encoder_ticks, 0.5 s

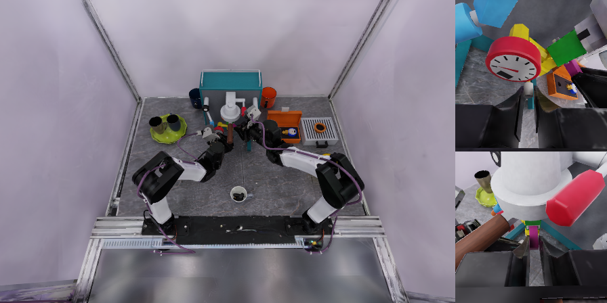R joints 33 93 51 33 -10 -1, 388 -5 190, 70 69 -14, 70 -71 -2, 13. L joints -43 101 40 50 -31 -47, 380 33 120, 96 -21 -18, -4 -76 65, 13. Camera -171 29 951, 50 1 -87, 0 -100 -1
2425,3103,2630,2423,1932,2032,13,1555,3196,2498,2612,1698,1514,13

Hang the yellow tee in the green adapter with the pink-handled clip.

2426,3104,2631,2432,1932,2033,37,1556,3195,2504,2610,1698,1514,37
